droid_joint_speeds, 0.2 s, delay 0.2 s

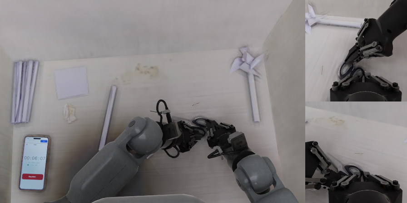R joints 86 -49 -155 115 30 -33 -1, 372 -229 17, 61 27 -74, 41 -91 0, 8. L joints 51 -85 17 -89 26 41 46, 328 -207 13, 13 -65 -75, -98 -19 0, 7. Camera 102 -43 1325, 25 -1 -97, -4 -100 0

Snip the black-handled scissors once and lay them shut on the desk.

[0.00, 0.00, 0.01, 0.00, 0.00, -0.01, -0.01, 0.75, 0.00, 0.00, 0.01, -0.01, 0.00, 0.02, 0.00, 0.77]
